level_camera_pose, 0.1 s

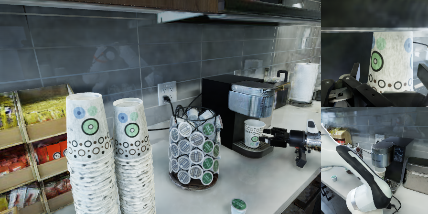R 445 417 791, -84 9 54, -54 0 -84, 88. Camera 514, -1 32 95, 100 4 0
R611604448416509554446500416088

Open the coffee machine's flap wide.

R623597438419512557442500418088
